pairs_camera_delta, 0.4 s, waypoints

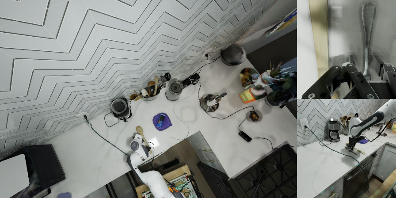R -105 444 1436, 0 26 97, -88 45 -12, 38. Camera 1516, 0 -25 -97

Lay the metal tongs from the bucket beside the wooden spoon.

position x=+13 y=-39 z=-66 rotation rx=+7.4 ry=-1.5 rz=-0.6 grip=+1
